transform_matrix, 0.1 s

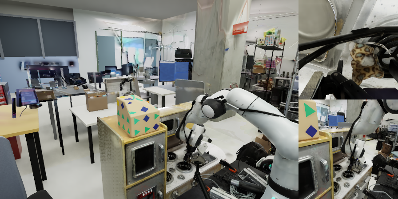R 641 -83 36, 24 7 -97, -40 91 -3, 77. Camera -202 808 853, 81 -52 -26, -54 -84 0
matrix: -0.884 -0.403 0.239 0.641 -0.398 0.915 0.069 -0.083 -0.246 -0.034 -0.969 0.036; gripper: 0.077

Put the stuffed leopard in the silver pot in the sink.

matrix: -0.889 -0.390 0.241 0.643 -0.385 0.920 0.070 -0.084 -0.249 -0.031 -0.968 0.036
